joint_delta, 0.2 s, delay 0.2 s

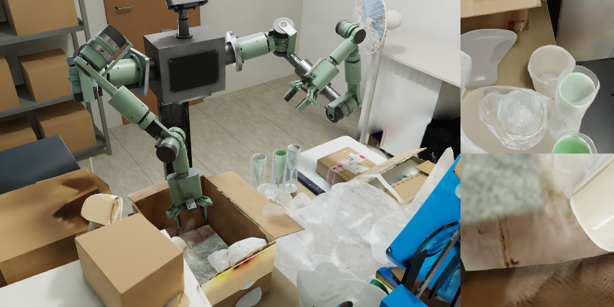R joints 24 73 -51 -82 134 40 58, 484 -226 181, 5 8 -100, -12 -99 -9, 74. L joints 26 70 -94 -113 -98 115 3, 364 227 444, -5 -76 -65, -100 6 0, 73. Camera 1492 -620 1188, -73 39 -56, 47 88 0

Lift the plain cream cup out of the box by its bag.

R359548521708559689701501 L500500500500500500500503
